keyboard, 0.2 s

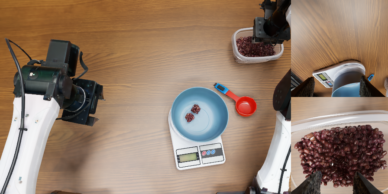R 359 816 472, -3 99 11, 100 4 -6, 31. L -133 703 212, 29 95 9, 21 -15 97, 48. Camera 912, -1 95 33, 100 1 0

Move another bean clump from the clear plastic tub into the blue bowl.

R> a13 f12 w7 k2 e4 j1
